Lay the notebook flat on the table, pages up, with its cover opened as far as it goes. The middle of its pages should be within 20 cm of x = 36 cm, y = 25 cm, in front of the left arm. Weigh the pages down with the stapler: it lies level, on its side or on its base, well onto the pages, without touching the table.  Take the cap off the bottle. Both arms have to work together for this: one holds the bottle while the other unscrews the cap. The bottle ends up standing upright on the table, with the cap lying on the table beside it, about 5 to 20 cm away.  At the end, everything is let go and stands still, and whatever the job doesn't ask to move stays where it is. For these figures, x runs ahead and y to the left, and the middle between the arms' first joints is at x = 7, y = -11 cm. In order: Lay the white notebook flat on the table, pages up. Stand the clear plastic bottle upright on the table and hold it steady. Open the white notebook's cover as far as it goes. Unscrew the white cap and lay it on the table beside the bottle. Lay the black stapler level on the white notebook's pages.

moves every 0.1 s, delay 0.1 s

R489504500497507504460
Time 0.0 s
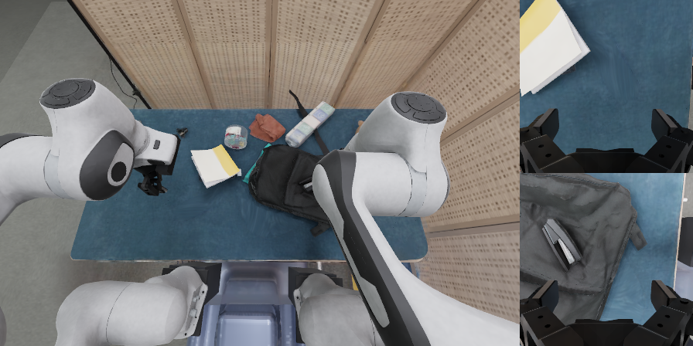C568 R557641293500600498496498400085e550556177 L435640304499600500490500401085e425556185

R479508499494513507460
R473510500492514508460
R474508501492515508460
R474507500492515508460
R475508500493515508468
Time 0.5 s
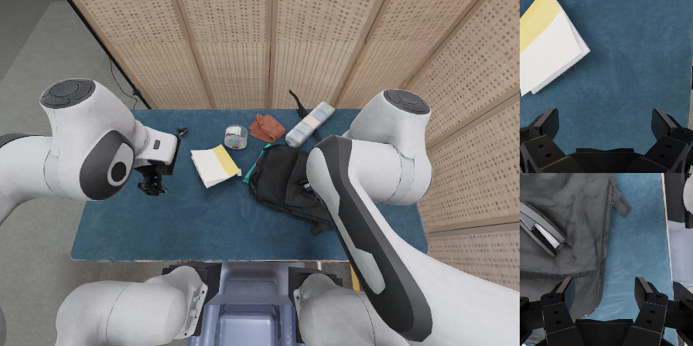C568 R546646292485598488473485405052e550553183 L435640304499600500490500401085e425556185

R474509501493515508477
R474509501493515509485
R474509501493514508494
R474509501493514508500
R474509500493515508500
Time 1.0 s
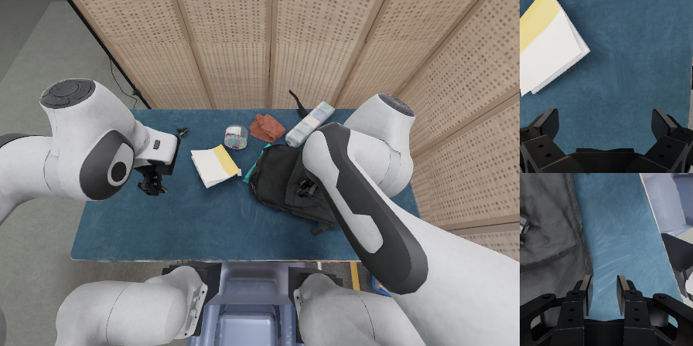C568 R532650292466592483452467419024e551550191 L435640304499600500490500401085e425556185

R474510500493515508500
R474510500493515508500
R473509501493515508500
R474509501493515509500
R474510501493515508500
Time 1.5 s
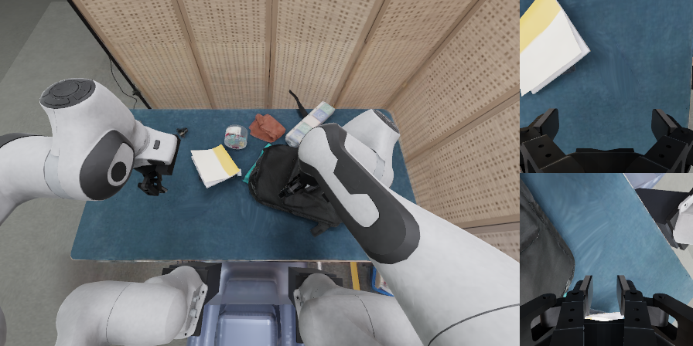C568 R519655292447583483438448441024e551549195 L435640304499600500490500401085e425556185

R475510501493515508500
R474509500493515508500
R474509500494515508500
R474510500494515508500
R474510501493515508500
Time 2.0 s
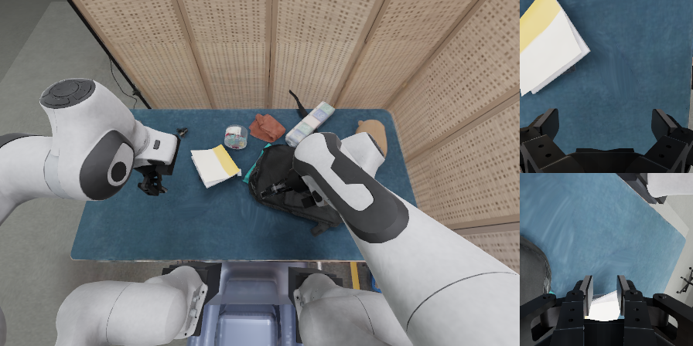C568 R505659293431572491434432468024e552548199 L435640304499600500490500401085e425556185

R474510501493515508500
R474510502493515508500
R474510500493515508500
R475510501493515508500
R474509501494516508500
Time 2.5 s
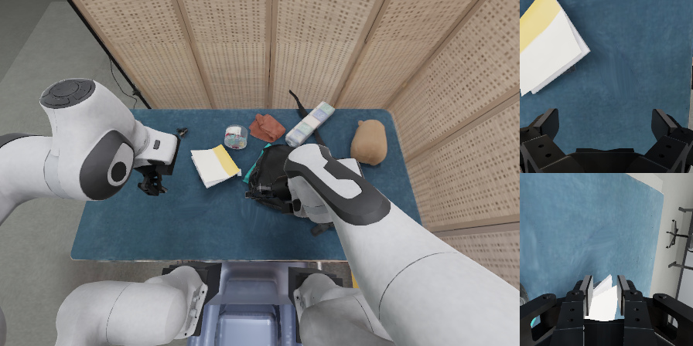C568 R492664293419559503441419496024e551548204 L435640304499600500490500401085e425556185

R474509501494516508500
R474510500494515508500
R475511501493515508500
R475510501493515508500
R474510501494515507500
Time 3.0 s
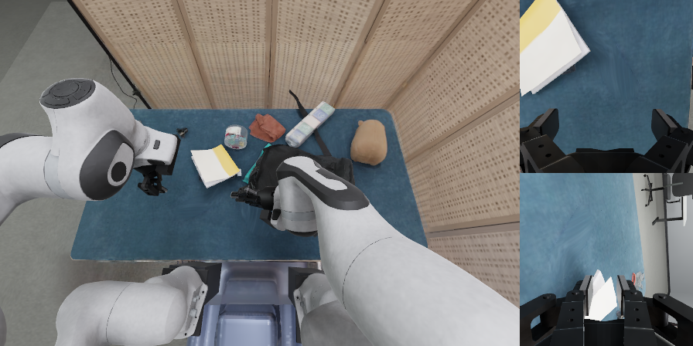C568 R479668294414547521457413523024e549547211 L435640304499600500490500401085e425556185

R473511502494515507500
R472515504494515507500
R471518507494514507500
R474521509496511506500
R476523511497508504500
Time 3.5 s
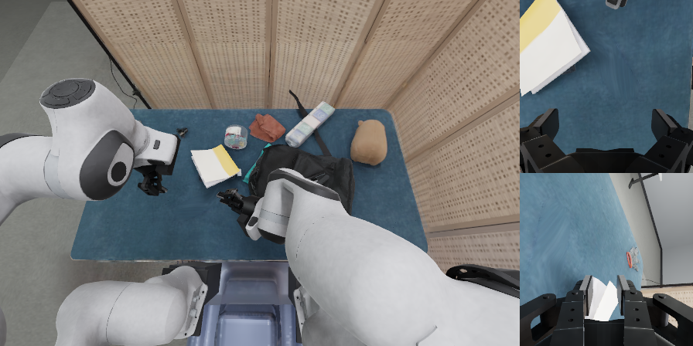C568 R465675296416539538478412542024e542549223 L435640304499600500490500401085e425556185

R482523513498504502500
R485520512
R489515510
R495509505
R495507504
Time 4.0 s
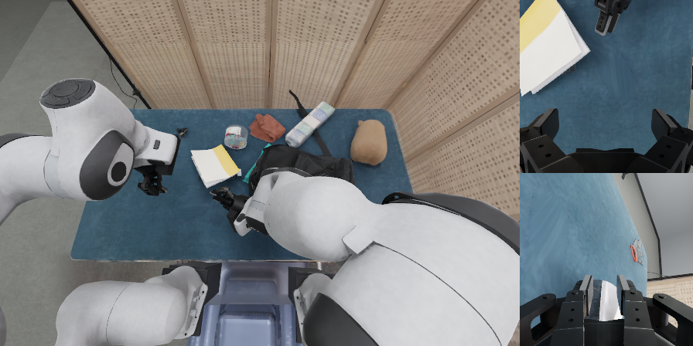C568 R457685301417538541483413546024e536554240 L435640304499600500490500401085e425556185

R495507505
R494509506
R496509505
R496506504
R496505504
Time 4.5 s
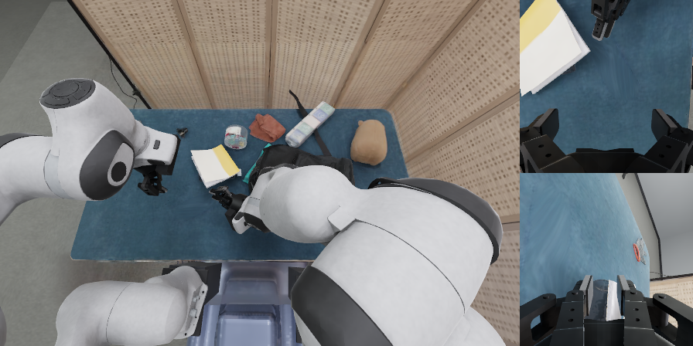C568 R456689303417538542483413546024e534556246 L435640304499600500490500401085e425556185

R496506504
R496507503
R497504502
R498501501
hold
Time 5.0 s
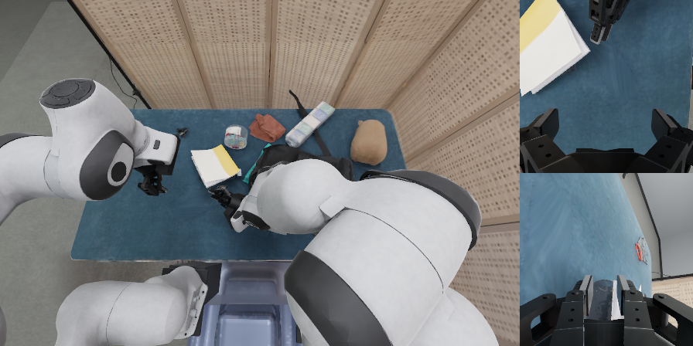C568 R454691304417538542483413546024e533558249 L435640304499600500490500401085e425556185

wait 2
R494501506501501501500
R489502510501502502500
R486506513
R488509513
R489508515
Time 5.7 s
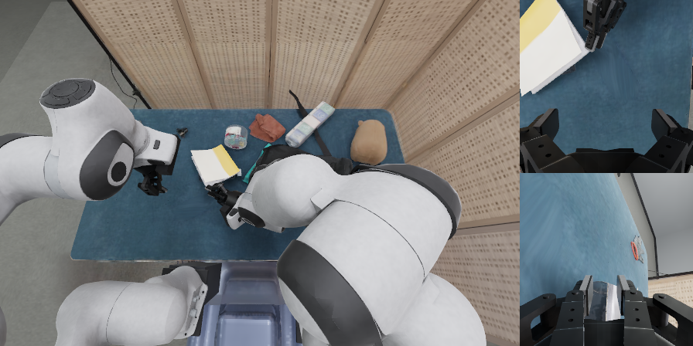C568 R450692308417536544486412545024e531561252 L435640304499600500490500401085e425556185

R489508514
R492498510
R495488508
R497481507
R497481506
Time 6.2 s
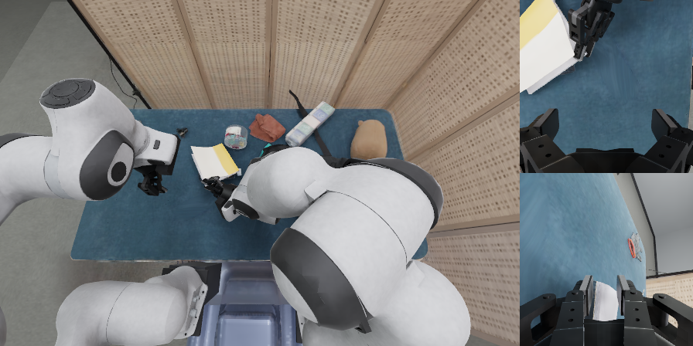C568 R446691315418536544486412545024e530562254 L435640304499600500490500401085e425556185

R498491503499500500476
R500498500499500500476
R500501499500499500479
R500501500500499500488
R500501500500500500495
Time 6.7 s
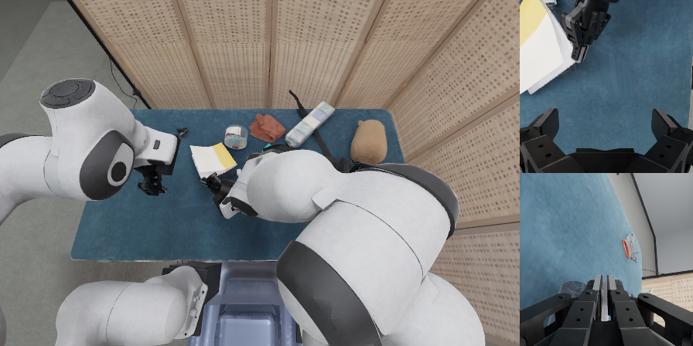C568 R446687316418536544485412545005e531560251 L435640304499600500490500401085e425556185

R500501500499500500495
R500501500499500500495
hold
hold
hold
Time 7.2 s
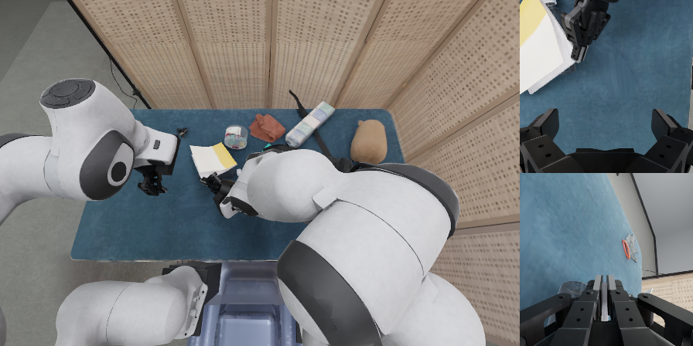C568 R446687316417536543485412545005e531560251 L435640304499600500490500401085e425556185

hold
R497488492
R494475485
R494473483
R495472483502499501496 L505507508500499501500
R495476482 L510514515500498502500
R495478484501499501496 L510515516
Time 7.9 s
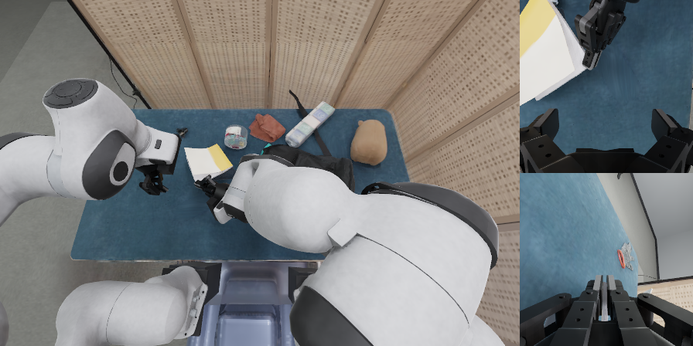C568 R443678309417536542485412546005e533555242 L436641305498600500491500400085e425555187

R493483479501495500496 L510514517500499503500
R492490476501492501496 L511514519500498503500
R490496470501489502496 L514520522500498504500
R490497469501488502496 L514522523500497504500
R490498471501488502496 L512520521500497504500
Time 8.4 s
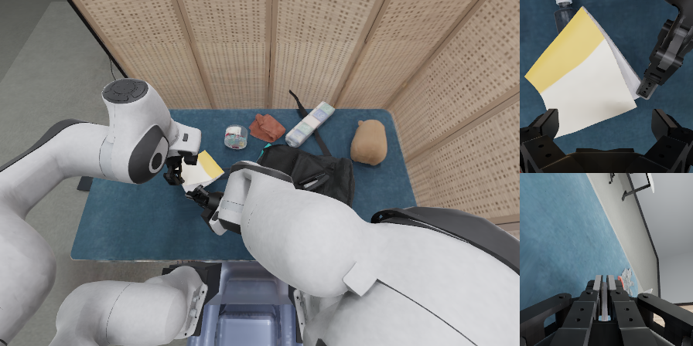C568 R438673296412536531479412543005e534552234 L442651315493600500494500400085e428550202

R490498472501488502496 L513521520500498504500
R489499470501488502496 L513523519500498504500
R489500470501488502496 L513524517500498504500
R489500471501488503496 L513524515500498503500
R490500471501488502496 L513526514500497503500
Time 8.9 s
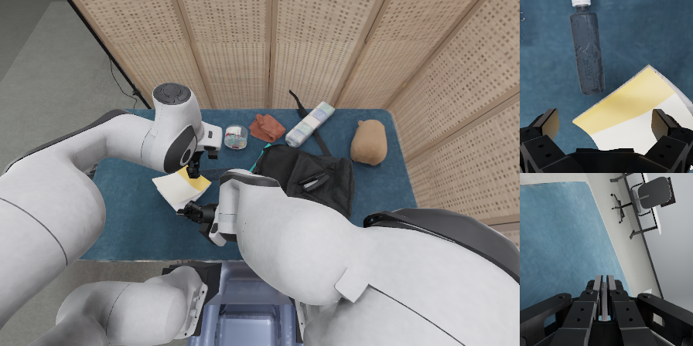C568 R432674281406533511473411536005e533552234 L450663323486599500498499400085e432547220

R490500471501488502496 L512527512500497504500
R489499470500488502496 L513527510500498504500
R493499483500493502496 L513527509500498504500
R498499497 L512528508500498503500
R500497503 L507517505
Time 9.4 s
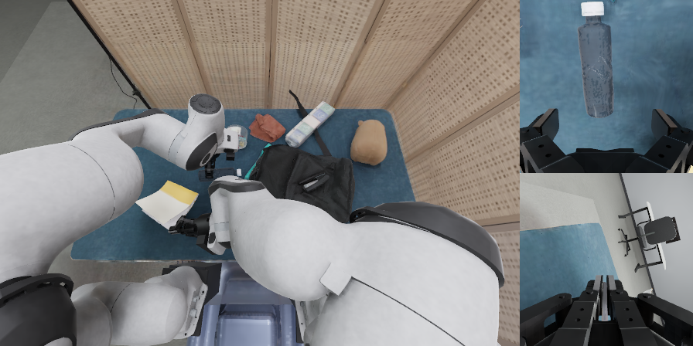C568 R427675268405531494469410531005e531553235 L456677328480598498503499400085e434549236

R500497500 L506515504501499502500
R500498500 L506514503501498503500
R500498500 L510519504
L506512504
L502506504500499501500
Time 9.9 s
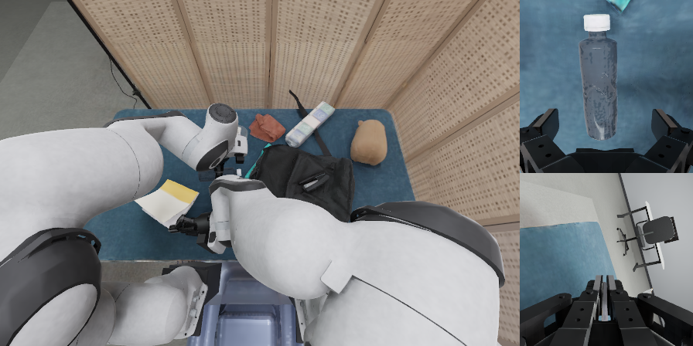C568 R427674269405531495469410531005e531553236 L460686329477597498505499400085e436551246

L503507502
L505510502
L504509502500499501500
L502506502
L503507502
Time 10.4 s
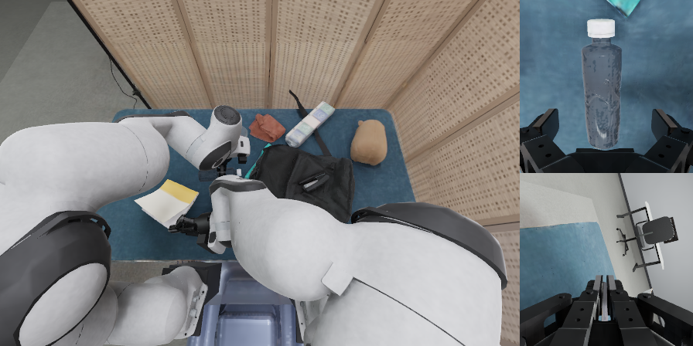C568 R427674269405531495469410530005e531553235 L462689330476597498507500400085e436553250

L504508502500500501500
L503507502
L502503501
hold
hold
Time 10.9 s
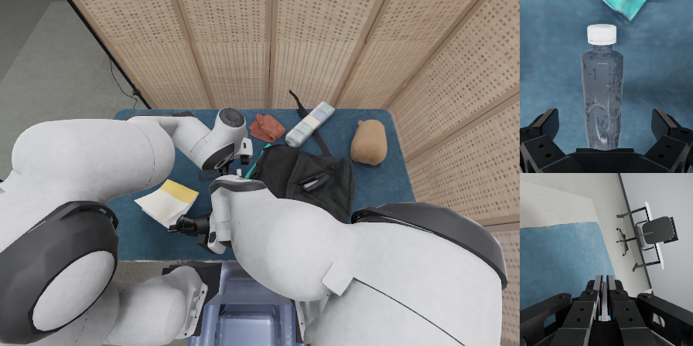C568 R427674269405531495469410530005e531553235 L463692331475597498507500400085e437554253

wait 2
L496511501
L491521502501499501500
L490528502
L492526501
L494521501
L494521500
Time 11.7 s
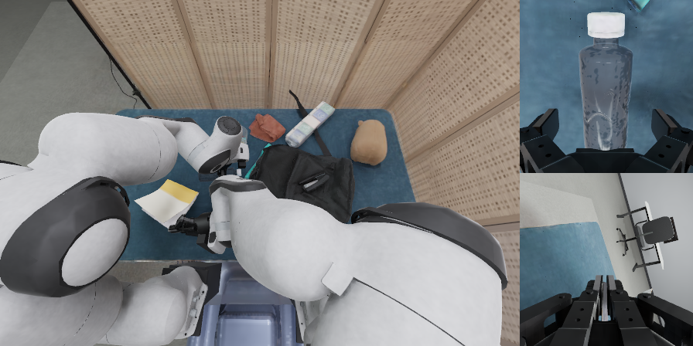C568 R427674269405531495469410530005e531553235 L459702331474597498508500400085e437557260

L495522500
L495522500
L498512501500500500460
L500503502500500500460
L501498502500500500460
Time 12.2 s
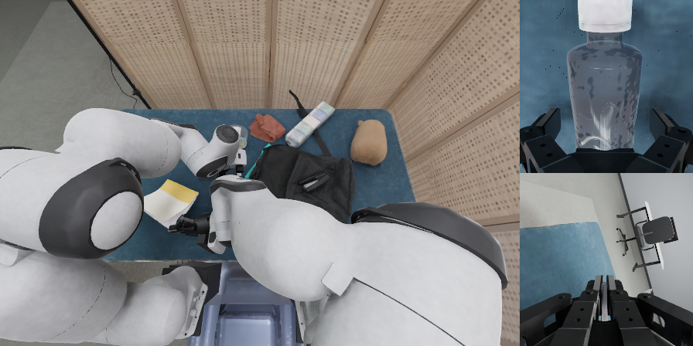C568 R427674269405531495469410530005e531553235 L456711331474597498508500400077e437561266

L500499499500500500460
L500500499500500500460
L500500499500500500460
L500501499500500500460
L500500499500500500460
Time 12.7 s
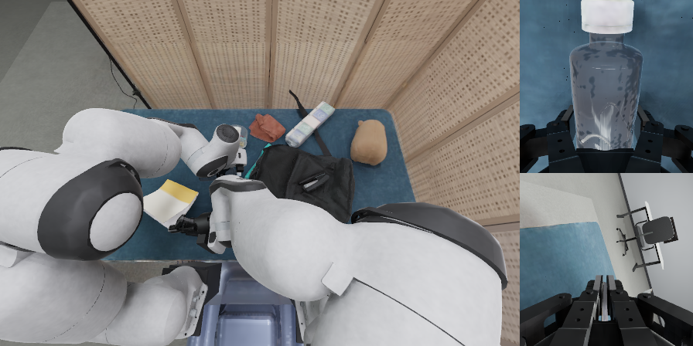C568 R427674269405531495469410530005e531553235 L457710331474597499507501400049e437561266

L500500499500500500460
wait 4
L498485503
L496470506
L494459508
L494462506
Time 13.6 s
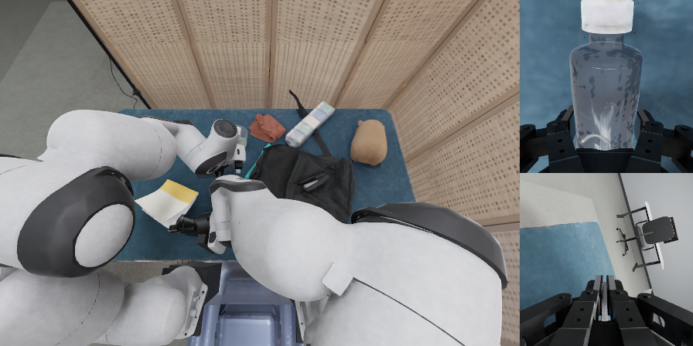C568 R427674269405531495469410530005e531553235 L456703333474597499507501400049e436558262

L497482503
L499495501
L500502500
hold
L500499502
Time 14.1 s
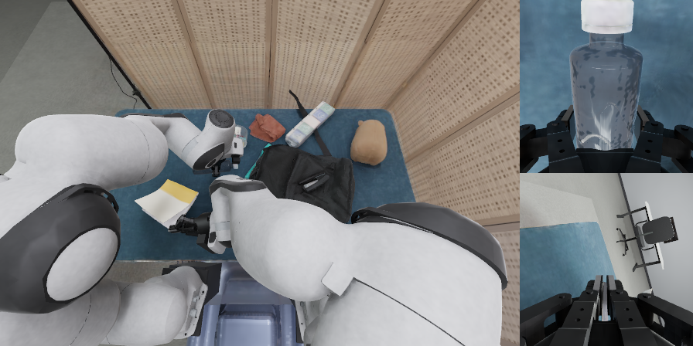C568 R427674269405531495469410530005e531553235 L454696334474596499507500400049e435555256

L500499502
hold
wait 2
R494502497500493500496 L497499505499501492490
R487504493500487500496 L495497509498503484490
R481507495499483500496 L490496511498503480490
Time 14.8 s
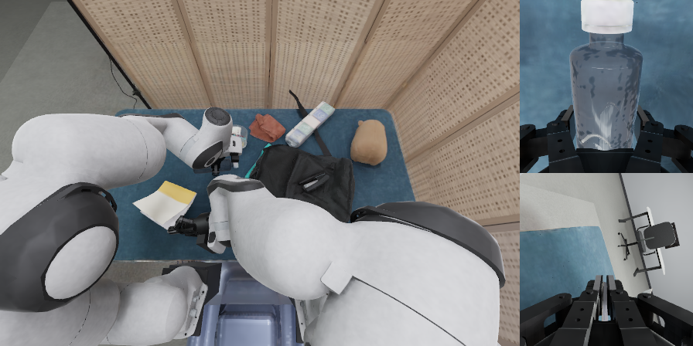C568 R426674267405531489467410528005e531554237 L454695336481598498506499400049e434555256

R482509497499484500496 L492495508498503482490
R483512497499486499496 L498495508499504482490
R483515497500489500496 L496495510499504481490
R484520499500494500496 L493496510498503481490
R486522502 L495497510498503481490
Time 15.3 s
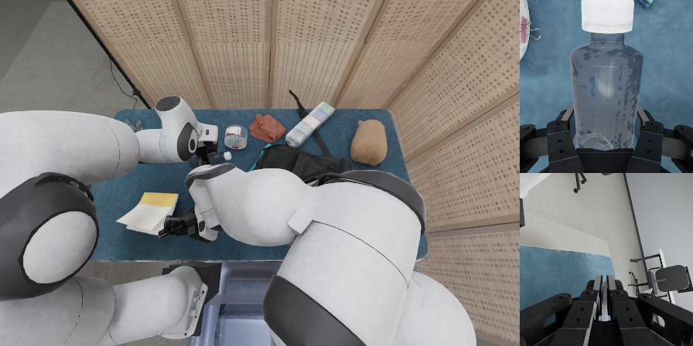C568 R416679265411531467461410520005e524561249 L450693341514599494499495400049e428555256

R487521503 L497496511498504481490
R486519503 L495495510498504481490
R493522502505500498523 L494495511498503481490
R501524501510501496523 L494495512499503481490
R505524499511502494522 L495496511498503482490
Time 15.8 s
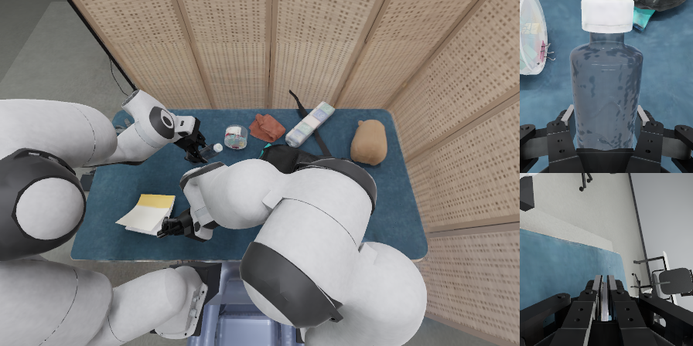C568 R411690266412535467459410515010e518569256 L447690346546588488490492401049e419559263

R503522497510501495514 L494496511498503482490
R504524500510501495505 L494495512498504481490
R504525501511501495500 L493495511499504481490
R504524500511502495500 L493495511498503482490
R504522499510503496500 L493495511498503482490
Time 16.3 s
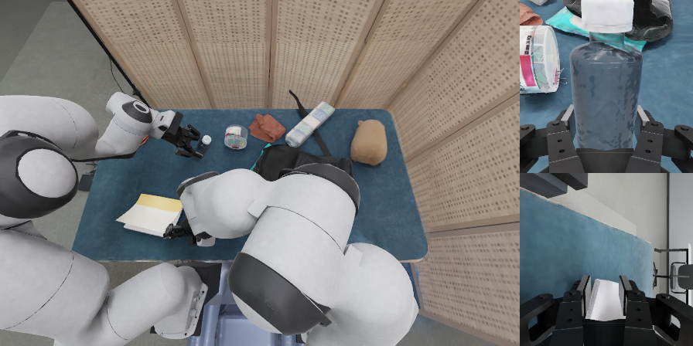C568 R414702265416549478450414499028e514570254 L443688351572567482481493402049e406569272

R511514501505508498500 L494495511498504482490
R518506502501512500500 L492496512498503482490
R523501501501513500500 L492496511498503482490
R521499499501512500500 L493497511498503483490
R512500499501507500500 L496499507499503490490
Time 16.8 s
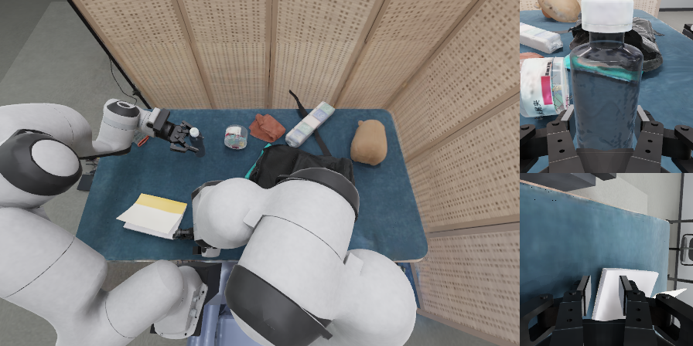C568 R421707265416554496446416503028e514569252 L439685357589538475474497403049e394584281

R504501500 L497505506499502493490
R500501502 L499507503499502494490
L497509504499501493490
L497510502499501497490
L499506500
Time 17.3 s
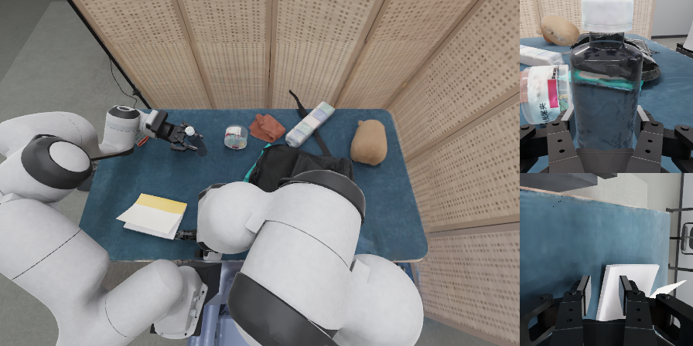C568 R423706265415553499447416504028e514567250 L438688359593525472471499404049e389596285

L501506500
L501508499
L500510500
L500507500
L500504500
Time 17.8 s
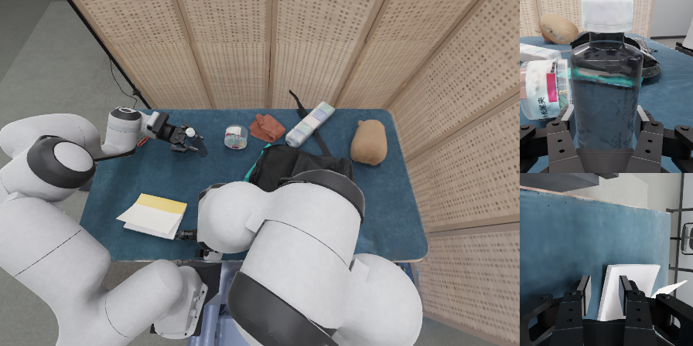C568 R423707265415553499447416504028e514567250 L438691359593525472471499404049e388598286

L500502499
L500502499
hold
hold
hold
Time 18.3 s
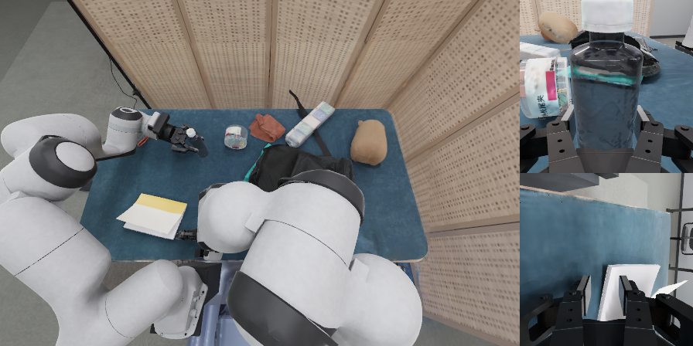C568 R423707265415553499447416504028e514567250 L438692359592525471471499404049e388599287

hold
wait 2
R494500500501502501472
R488501500503504502472
R483502501503505502476
R481502503502504502484
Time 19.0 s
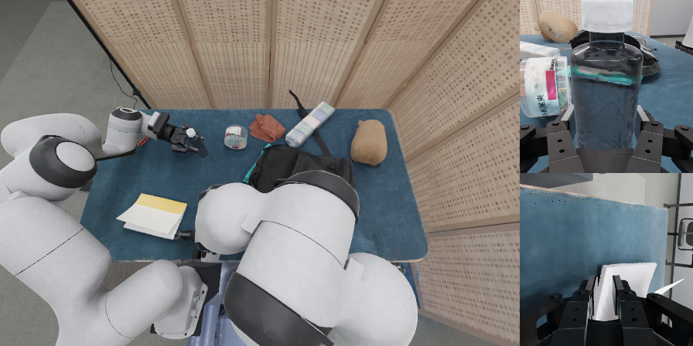C568 R420707265415552503448414504012e513568251 L438692359592526471471499404049e389599287

R478499510501502501493
R477498512500500501500
R486487515500499499500
R497477517500498498500
R505469520500498497499
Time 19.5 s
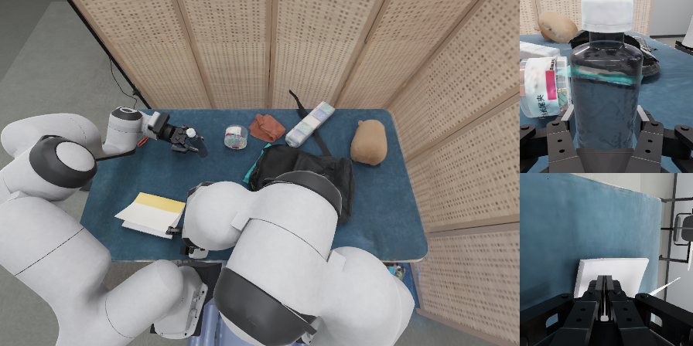C568 R411704271414551505449414503002e510571251 L438692359592526471471499404049e389599287

R505470519499497497499
R505476520499497496499
R504478524499497495499
R503480527500498494499
R503482527500498494499
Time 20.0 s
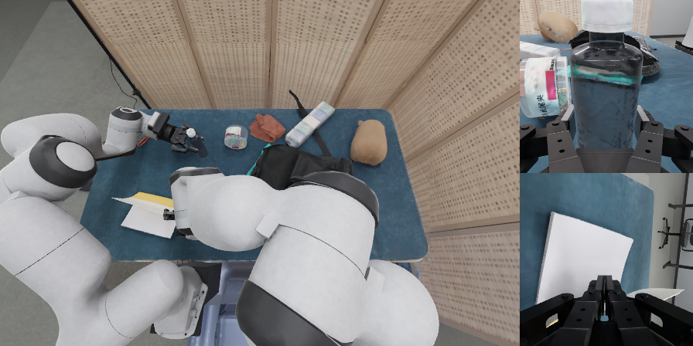C568 R413691283418557501443418501002e517565249 L438692359592526471471499404049e389599287

R503486528500498493499
R503488531499498492499
R503492533499500492499
R502496532500500492499
R502503532500501491499
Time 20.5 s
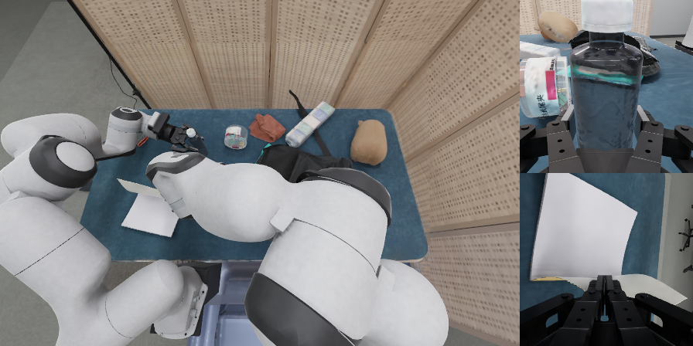C568 R415684300426567499433426499002e519564250 L438692359592526471471499404049e389599287

R502505533500501491499
R502510532500502491499
R503514531500503491499
R503518529500503492499
R503519527500503492499
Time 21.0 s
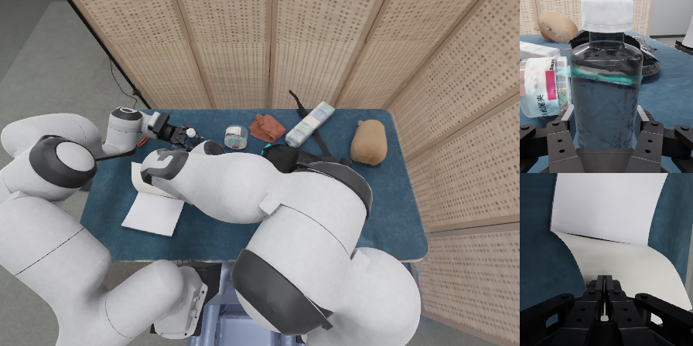C568 R417690316437578501422437502002e516570255 L438692359592526471471499404049e389599287

R503523524500503493499
R502526521499503493499
R501525515499502495499
R501521512500501496499
R501518508500501497499
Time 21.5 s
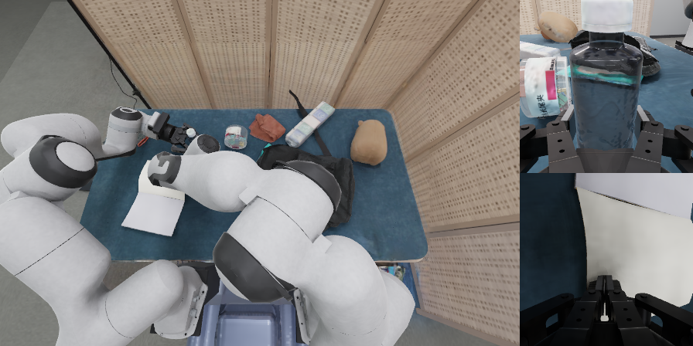C568 R419703327447585503415447506002e509578259 L438692359592526471471499404049e389599287

R500518507500501497499
R507488504502495495540
R513457502503490493540
R519436499502489492540
R521442497502488492540
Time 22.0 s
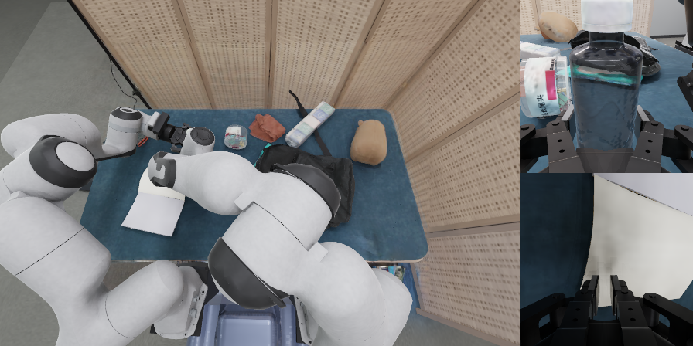C568 R423697329455589501411455495016e508576257 L438692359592526471471499404049e389599287

R518455503503487491540
R514454509503487490531
R510459514503488491523
R508468516502488492515
R505476520503487492507
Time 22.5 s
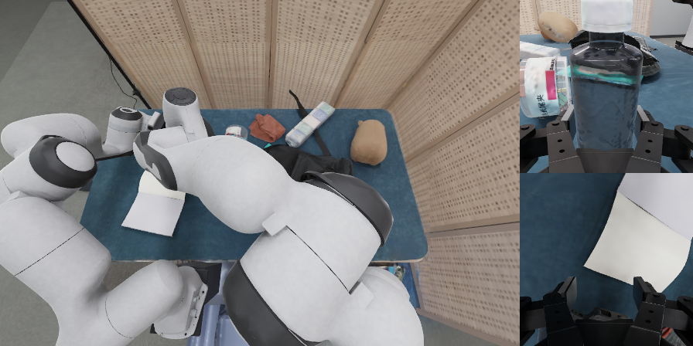C568 R431672333470595496409470471057e515566249 L438692359592526471471499404049e389599287

R503476523503487491500
R503477526503487491500
R504480528503486491500
R504488530503487492500
R502494526502490493500
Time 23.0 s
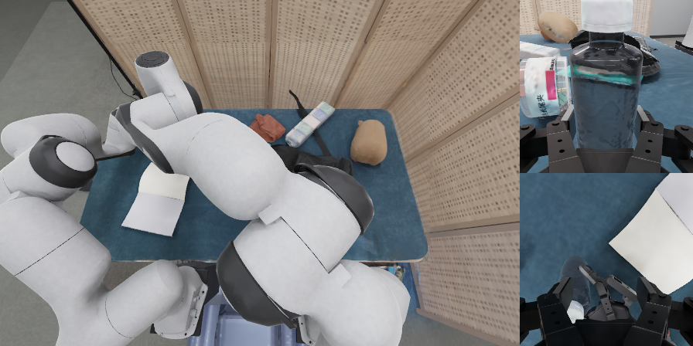C568 R434661346487599497417487446060e512571254 L438692359592526471471499404049e389599287

R501498521501492495500
R500498511501496498500
R501497509501497498500
R502499509501496498500
R501500511500496498500
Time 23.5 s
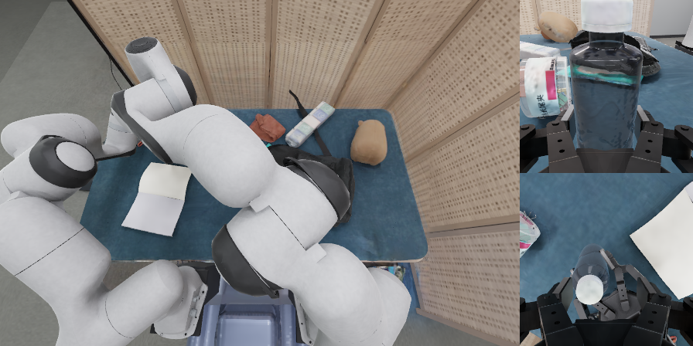C568 R435660354495600498423495437060e509578260 L438692359592526471471499404049e389599287

R501500510500497498500
R501499508501498498500
R499498507501498499500
R500500507500497499500
R501500508500497499500
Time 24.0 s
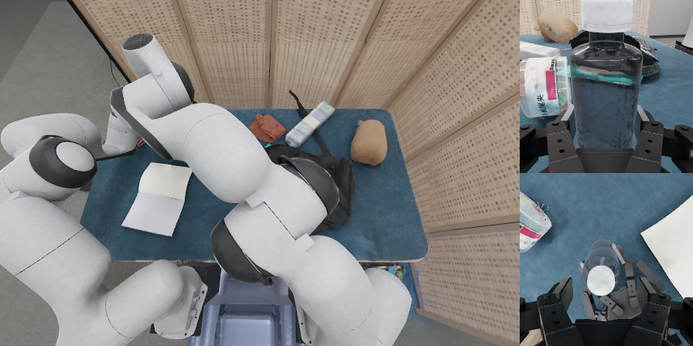C568 R436661358499600499426499433060e507583263 L438692359592526471471499404049e389599287

R501499505
R500498501
R500498499
R500498500
R500498500
hold
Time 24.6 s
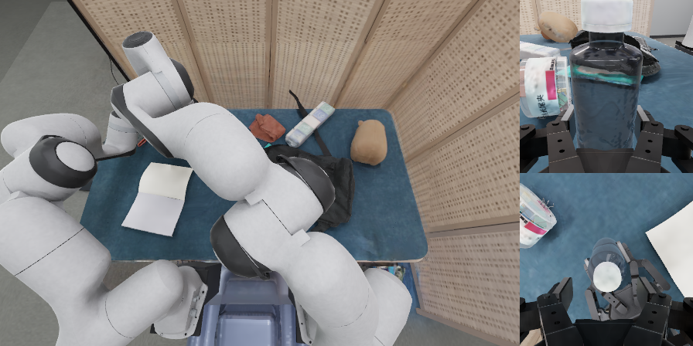C568 R436661360500600499428500431060e507585264 L438692359592526471471499404049e389599287

hold
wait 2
R498508499
R497515499
R497517500
R498513501
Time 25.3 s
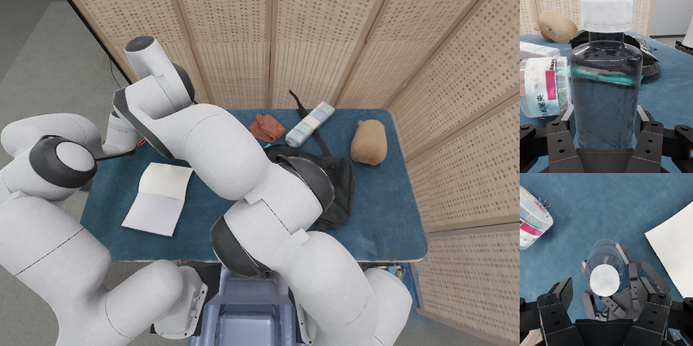C568 R436664359500600499428499431060e507585264 L438692359592526471471499404049e389599287

R499508500
R499508500
R499509500
R499507501
R499503501501500499460
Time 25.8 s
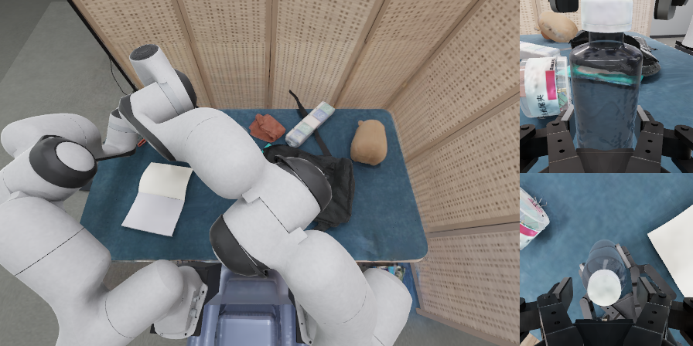C568 R435669359500600499428499431060e506586265 L438692359592526471471499404049e389599287

R499501501501500499460
R499500501500501500460
R500501501500501500460
R500501501500500500461
R499501500500500500469
